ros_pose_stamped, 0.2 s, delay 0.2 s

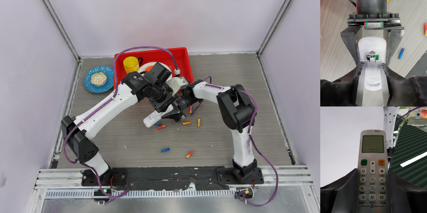R 241 39 175, -51 86 -10, -86 -51 -1, 47. L 247 27 220, 25 -43 -87, -87 -50 -1, 26. Camera -176 18 947, 50 3 -86, -1 -100 -4
right_pose: {position: {x: 0.2408, y: 0.0395, z: 0.1747}, orientation: {x: -0.646, y: 0.367, z: 0.580, w: 0.334}}
right_gripper: {position: 0.0465}
left_pose: {position: {x: 0.2472, y: 0.0275, z: 0.2202}, orientation: {x: 0.836, y: -0.485, z: 0.224, w: 0.126}}
left_gripper: {position: 0.0264}

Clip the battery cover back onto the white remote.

right_pose: {position: {x: 0.2428, y: 0.0379, z: 0.1758}, orientation: {x: -0.641, y: 0.369, z: 0.584, w: 0.335}}
right_gripper: {position: 0.0358}
left_pose: {position: {x: 0.2500, y: 0.0228, z: 0.2137}, orientation: {x: 0.839, y: -0.486, z: 0.212, w: 0.121}}
left_gripper: {position: 0.0414}
